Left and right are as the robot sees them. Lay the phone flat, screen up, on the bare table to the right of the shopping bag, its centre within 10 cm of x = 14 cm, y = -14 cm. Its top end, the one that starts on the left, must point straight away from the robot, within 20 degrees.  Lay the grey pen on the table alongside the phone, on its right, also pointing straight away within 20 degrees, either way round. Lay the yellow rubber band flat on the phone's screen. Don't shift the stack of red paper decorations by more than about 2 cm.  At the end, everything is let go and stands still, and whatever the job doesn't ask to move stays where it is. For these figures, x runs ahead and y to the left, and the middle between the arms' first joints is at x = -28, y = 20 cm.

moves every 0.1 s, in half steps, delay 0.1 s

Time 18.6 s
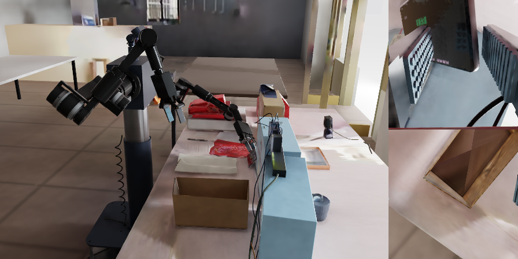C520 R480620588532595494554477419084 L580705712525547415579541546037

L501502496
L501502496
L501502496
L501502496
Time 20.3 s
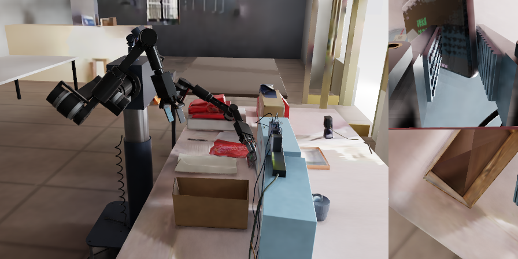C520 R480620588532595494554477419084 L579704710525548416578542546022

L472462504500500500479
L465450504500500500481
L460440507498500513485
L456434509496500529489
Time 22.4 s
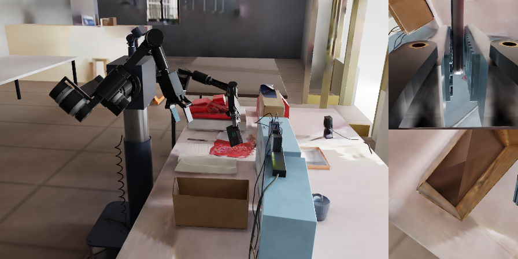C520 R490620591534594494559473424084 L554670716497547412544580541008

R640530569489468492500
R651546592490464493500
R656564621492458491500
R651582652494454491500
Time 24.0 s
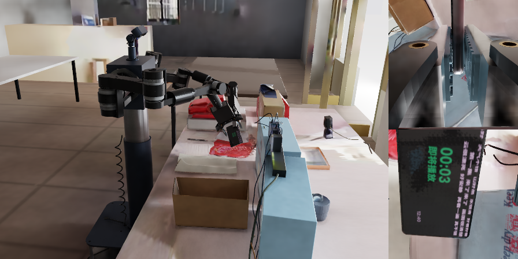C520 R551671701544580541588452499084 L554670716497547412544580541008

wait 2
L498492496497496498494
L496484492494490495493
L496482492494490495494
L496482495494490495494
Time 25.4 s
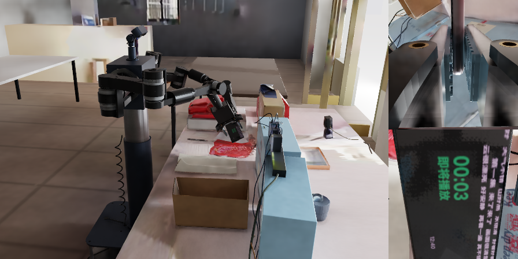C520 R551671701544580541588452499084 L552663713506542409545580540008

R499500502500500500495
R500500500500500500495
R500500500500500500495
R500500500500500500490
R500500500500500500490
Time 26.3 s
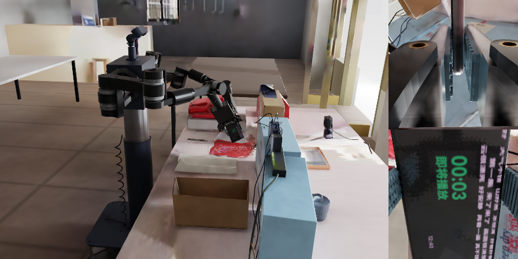C520 R552671701544580541588452499070 L552663713507542409545580540008

R500500500500500500495
R500500500500500500505
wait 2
L502500501500500500540
L501500498500500500540
L500500500500500500538
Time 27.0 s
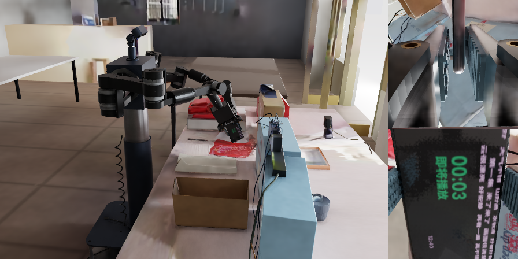C520 R551671701544580541588452499070 L552663713507541409544580540032

L500500500500500500518
L500500500500500500505
hold
hold
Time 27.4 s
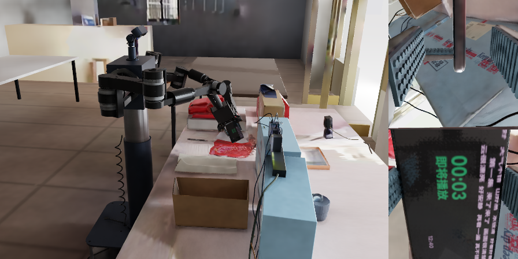C520 R551671701544580541588452499070 L552663713507541409544580540049

hold
L498494506
L497488510
L491470528
L484454545
L485444551
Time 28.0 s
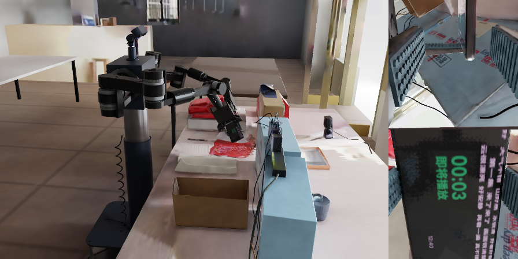C520 R551671701544580541588452499070 L551658717507541409544580540049

L486440549
L494466528
L500492507
hold
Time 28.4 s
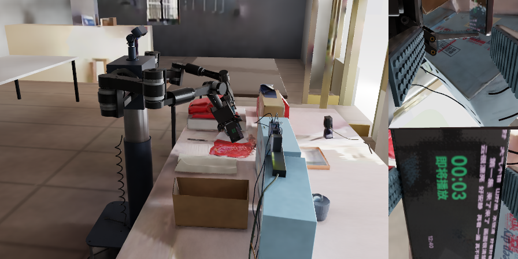C520 R551671701544580541588452499070 L548648725507541409544580540049

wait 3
R500502497502502501500
R499510484502510507500
R499522467503518512500
R500530453502526517500
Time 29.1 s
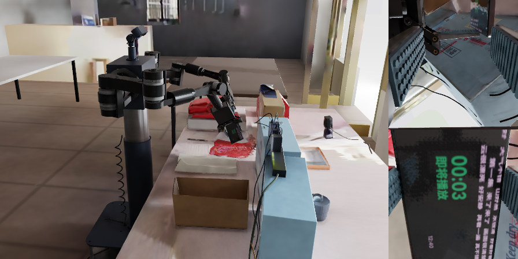C520 R551673699543581540589455494070 L548648725507541409545580540049

R498538439503534522500
R494544428505540524500
R489550417505546526500
R482554410505550531500
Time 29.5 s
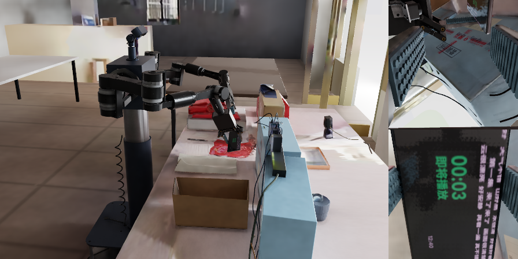C520 R550681685539587531590472467070 L548648725507541409545580540049

R478554406505554531500
R474554401503558530500
R466556398502562531500
R460552400500560530500
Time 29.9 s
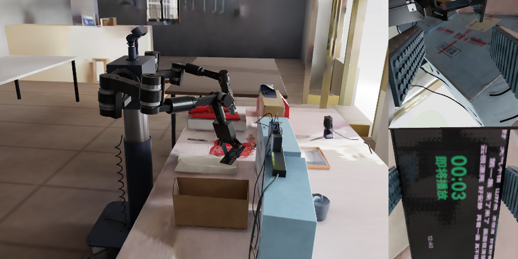C520 R545693665528594519571493430070 L548648725507541409545580540049

R457548403500560527500
R455544407498558526500
R453538413496556525500
R453534423494552521500
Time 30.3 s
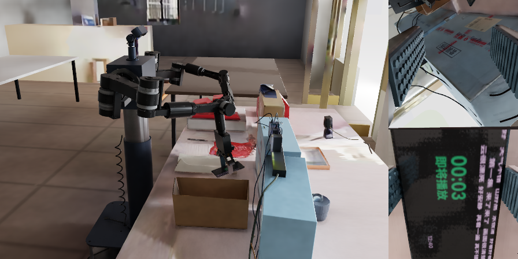C520 R536703644514599509533503406070 L548648725507541409544580540049

R456528432495546516500
R461522441496538515500
R467518453496530512500
R475512469496524509500
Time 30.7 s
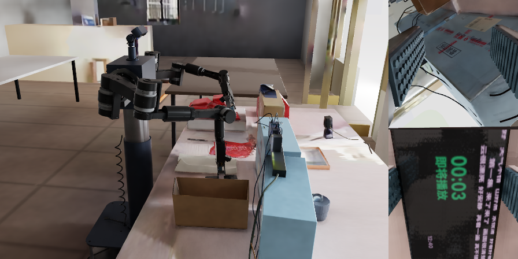C520 R528709630504600502500502400070 L548648725507541409544580540049

R486506482498514506500
R495502494
hold
hold
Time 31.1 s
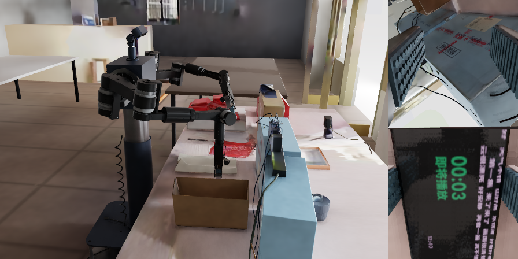C520 R525710627500600501491501400070 L548648725507541409544580540049

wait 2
R500502500
R501504498
R501504498
R500506500
R500506500
R500504500
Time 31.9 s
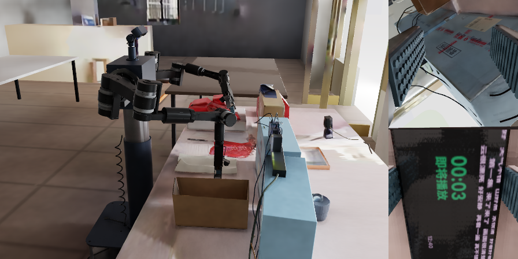C520 R525711626500600501490501400070 L548648725507541409544580540049

R500504500
R500504500
R500504500498498499500
R500504500
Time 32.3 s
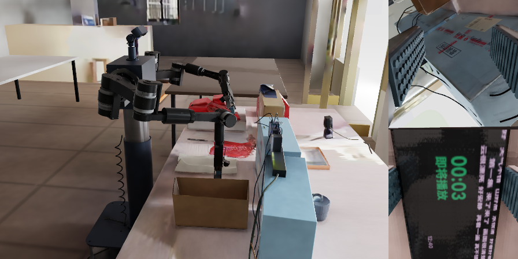C520 R525712626500600501490501401070 L548648725507541409544580540049

R500506500
R500506500
R500504500
R500504500
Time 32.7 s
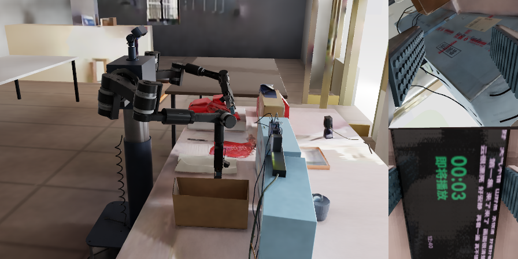C520 R525713626500600500490500400070 L548648725507541409544580540049

R500504500
R501504498
R501504498
R500504500
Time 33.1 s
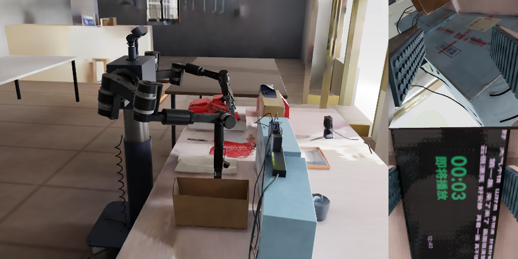C520 R525713626500600500490500400070 L548648725507541409544580540049

R500504500
R502504501
R502504501
hold
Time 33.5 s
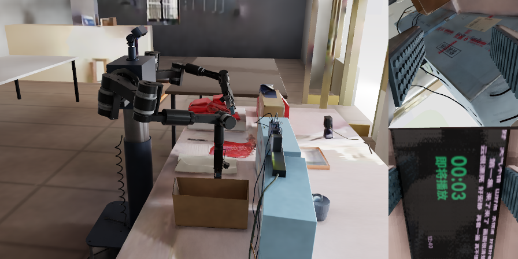C520 R525714626500600500490500400070 L548648725507541409544580540049

R500504500
R500504500
R499504502
R500504500
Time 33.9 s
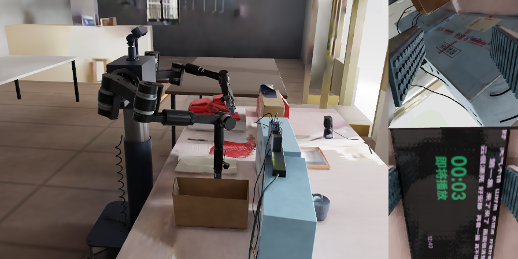C520 R525715626500600500490500400070 L548648725507541409544580540049

R500504500
R500504500
R500500500
R500500500
R500500500
R498498499
R498496499
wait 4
R501500498500500500515
R500500500500502500515
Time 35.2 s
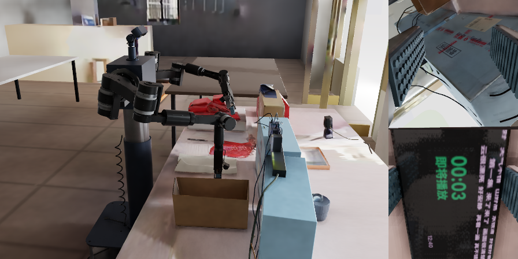C520 R525715626500600500490500400070 L548648725507541409544580540049

R500496500500502500513
R500492500500500500506
R500468500
R500448500
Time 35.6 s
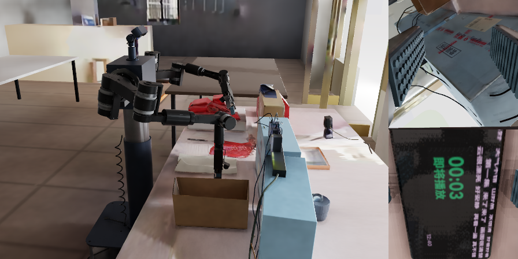C520 R525713626500600500490500401082 L548648725507541409544580540049

R500426520
R500410540
R502446527
R502486507
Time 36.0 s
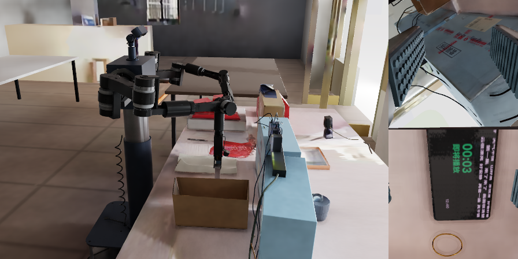C520 R525698630500600500490500401082 L548648725507541409544580540049

hold
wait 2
L497502500501502498500
L493508500504506495500
L483516500507510488500
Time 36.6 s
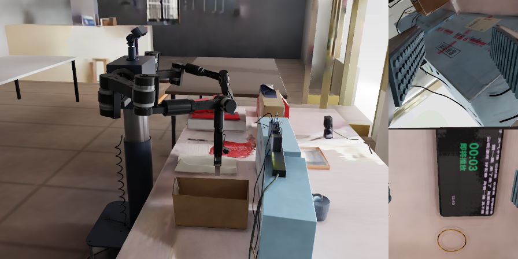C520 R525697631500600500490500400082 L547649725506542409546579540049

L471524499509516482500
L466532499511520476500
L457540501513526472500
L452544504515530469500
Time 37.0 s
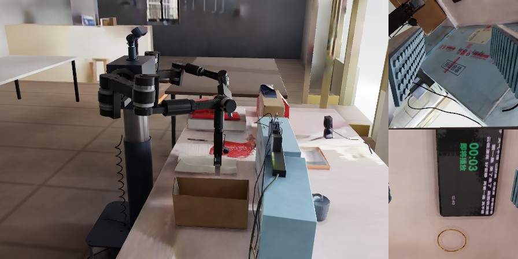C520 R525697631500600500490500400082 L541654724501548412563568538049

L447550508516536465500
L448556513519540462500
L444558515517544460500
L443560520518548459500
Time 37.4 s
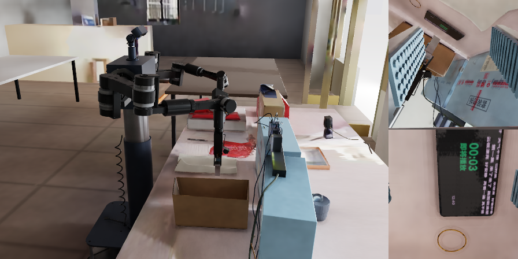C520 R525697631500600500490500400082 L530666727492560420588542523049

L444564528518550459500
L445566534518554456500
L452564541518556459500
L454564548520560460500
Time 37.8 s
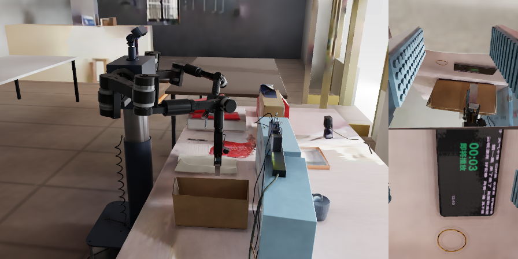C520 R525697631500600500490500400082 L518680733485574435599509488049

L459560552519562462500
L467556555517562463500
L474554558518562466500
L480548560517562468500
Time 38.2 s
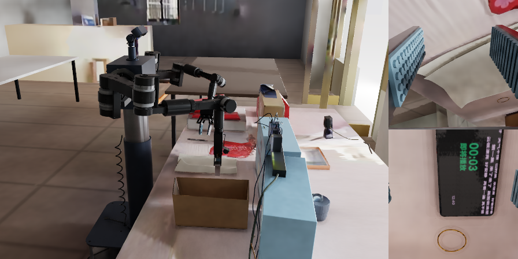C520 R525697631500600500490500400082 L510693745482587454581487443049

L486542559517560470500
L490538560517558473500
L497534560518556476500
L500528557517554480500
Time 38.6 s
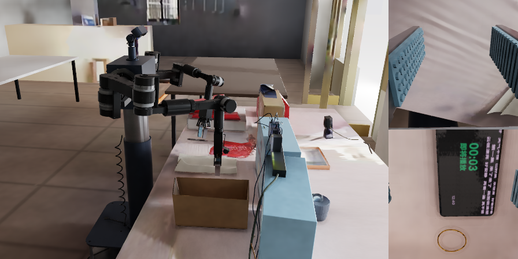C520 R525697631500600500490500400082 L507703760486596477537483409049

L505522554516548482500
L506516549516544485500
L509512544515540486500
L510510537513534490500
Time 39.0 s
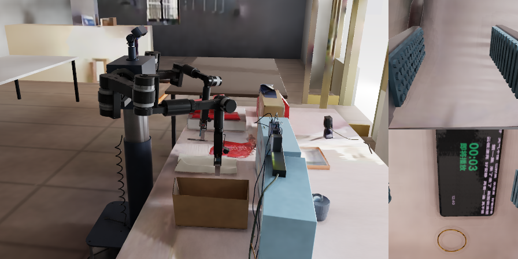C520 R525697631500600500490500400082 L508706770492599491505491401049

L507506530510530493500
L506504525509524494500
L504504518506516495500
L503502510502508497500
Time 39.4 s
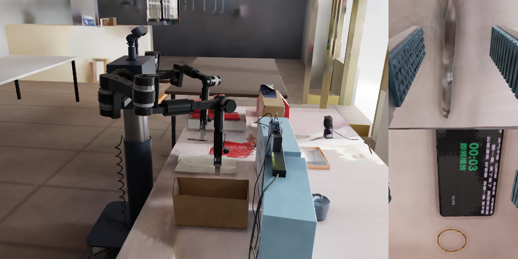C520 R525697631500600500490500400082 L510707776496600500484499401049

hold
hold
hold
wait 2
L500502500500502500482
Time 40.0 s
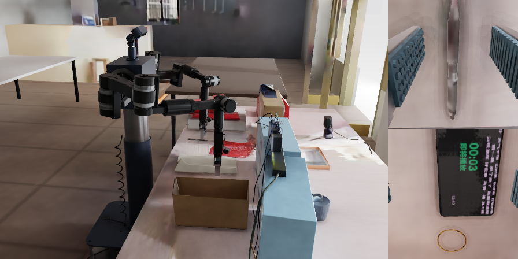C520 R525697631500600500490500400082 L510708776497600501482500402049

L500504500502502501482
L499504502502500501488
L497504500
L499504502
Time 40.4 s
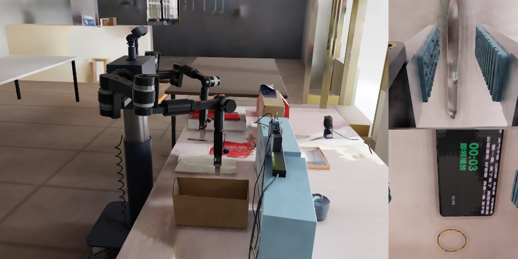C520 R525697631500600500490500400082 L509708776497600501481501402028

L499504502500502500500
L499504502
L499504502
L499504502
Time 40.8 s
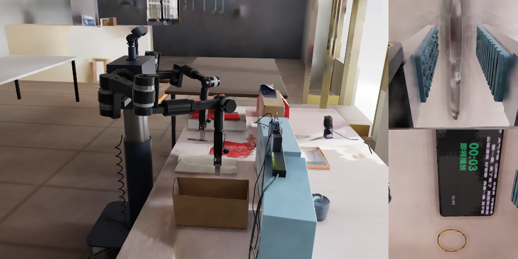C520 R525697631500600500490500400082 L509709777496600502480501402029

L498506499500502500500
L498506499
L499504502
L499504502
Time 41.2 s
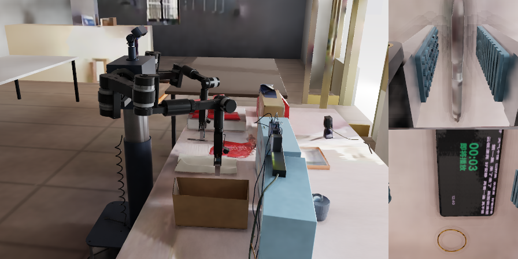C520 R525697631500600500490500400082 L509710777496600502480501402029

L499504502500502500500
L499504502
L499504502
L500504500
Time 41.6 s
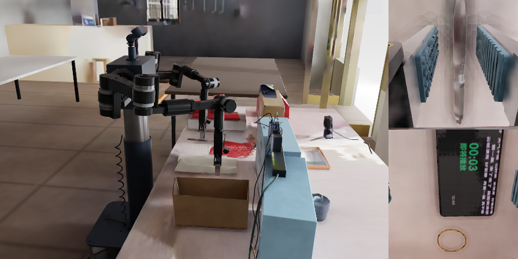C520 R525697631500600500490500400082 L508711778496600502479501402029

L500504500
L498504499
hold
L500504500
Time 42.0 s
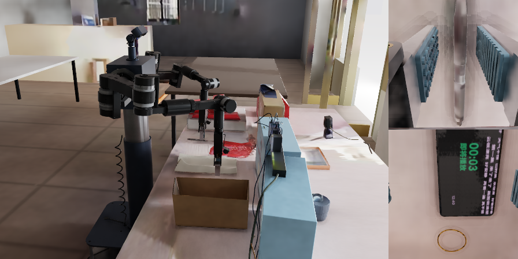C520 R525697631500600500490500400082 L508712778496600502479501402029

hold
L500504500
hold
L500502500
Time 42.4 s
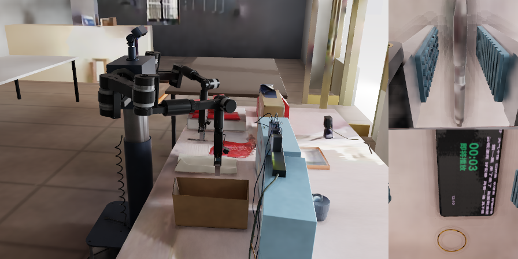C520 R525697631500600500490500400082 L508712778496600502479501402029

L500502500
L500504500
hold
L498502499
L500504500
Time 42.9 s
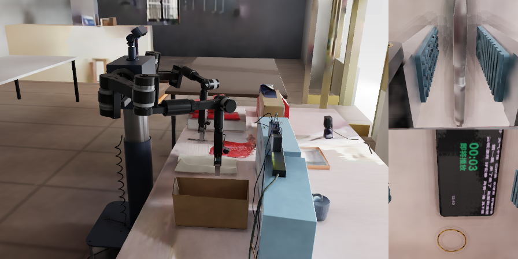C520 R525697631500600500490500400082 L508713778496600502479501402029

L500504500
hold
L501502498
L500504500
L500504500
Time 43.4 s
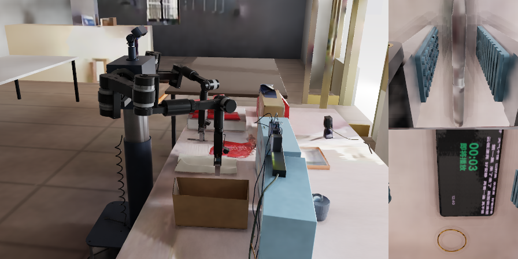C520 R525697631500600500490500400082 L508713778496600502479501402029

L500504500
hold
L500502500
hold
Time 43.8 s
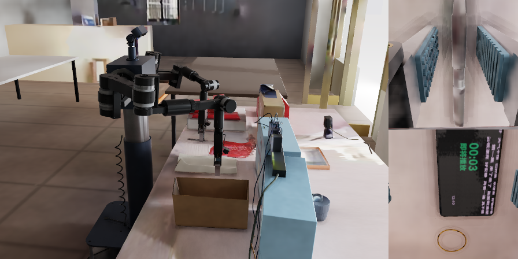C520 R525697631500600500490500400082 L508714778496600502479501402029

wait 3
L500502500500502500480
L500502500500502500480
L502500501500500500487
L500498500
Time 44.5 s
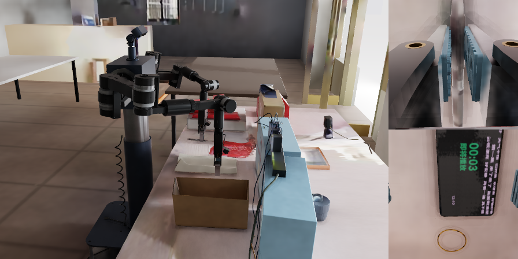C520 R525697631500600500490500400082 L508714777496600502477501403009

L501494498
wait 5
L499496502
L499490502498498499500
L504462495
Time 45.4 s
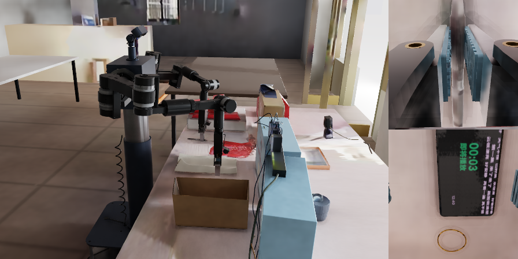C520 R525697631500600500490500400082 L509713778497600501478501402010

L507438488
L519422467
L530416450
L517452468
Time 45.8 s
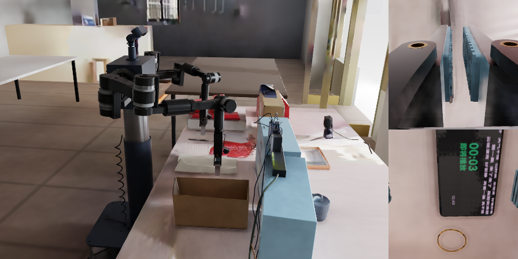C520 R525697631500600500490500400082 L511700773497600501479500402008

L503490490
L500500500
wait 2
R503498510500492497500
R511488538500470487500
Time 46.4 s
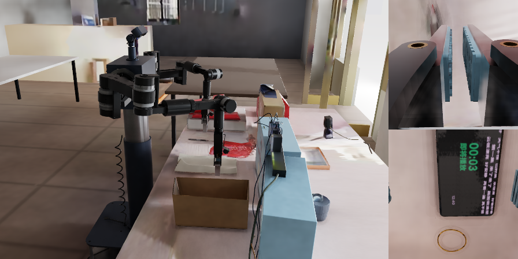C520 R525697631501600500491500400082 L513696770497600501478500402008

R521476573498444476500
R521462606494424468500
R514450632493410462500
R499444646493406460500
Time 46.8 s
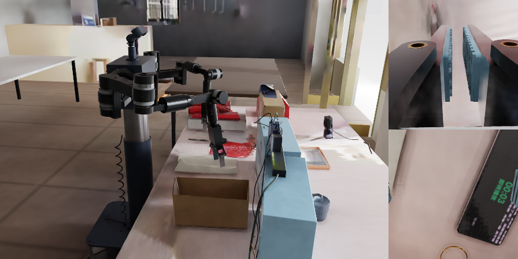C520 R528691649519598502537495407082 L513696770497600501478500402008

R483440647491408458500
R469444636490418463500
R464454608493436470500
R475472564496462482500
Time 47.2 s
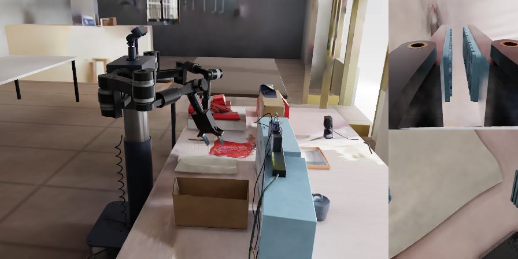C520 R524680678541590516581472449082 L513696770497600501478500402008

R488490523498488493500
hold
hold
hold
